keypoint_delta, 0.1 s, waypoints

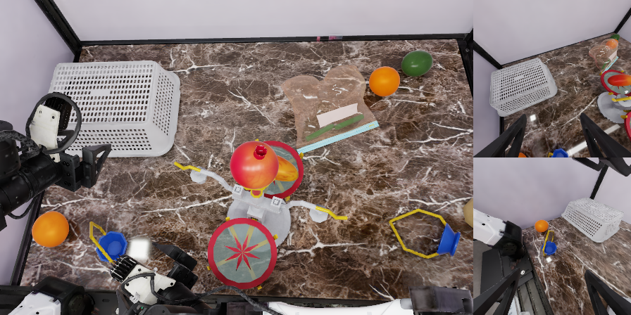R -217 656 81, -74 40 54, 58 -2 82, 94. L -306 559 289, 31 60 74, 92 0 -39, 77. Camera 850, -7 91 41, 100 7 0

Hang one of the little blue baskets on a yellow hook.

R470585493497499498503500504 L501500499503500501494500503
